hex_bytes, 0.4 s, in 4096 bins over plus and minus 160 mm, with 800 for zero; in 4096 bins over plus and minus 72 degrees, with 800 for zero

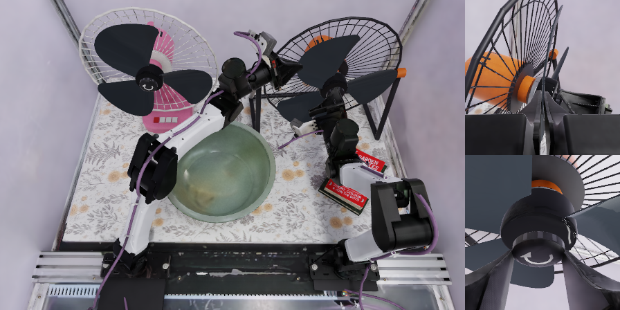R 305 712 618, -7 2 100, -38 -93 0, 52. L 172 593 629, 87 -25 41, 38 -16 -91, 3. Camera 966, -1 86 51, 100 1 0

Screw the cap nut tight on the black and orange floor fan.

80580384B7EE813C3DDDD8008008007FB8007FFFFF
